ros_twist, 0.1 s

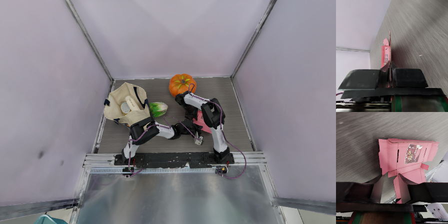R 297 -167 28, 3 -49 -87, -27 -84 46, 43. L 202 -205 65, 10 -93 -36, -54 25 -80, 2. Camera -170 16 951, 50 2 -87, -1 -100 -3

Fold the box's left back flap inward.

right_twist: {linear: {x: -0.004, y: -0.008, z: 0.002}, angular: {x: 0.00, y: 0.00, z: 0.00}}
right_gripper: {position: 0.043}
left_twist: {linear: {x: 0.000, y: 0.000, z: 0.000}, angular: {x: 0.00, y: 0.00, z: 0.00}}
left_gripper: {position: 0.000}
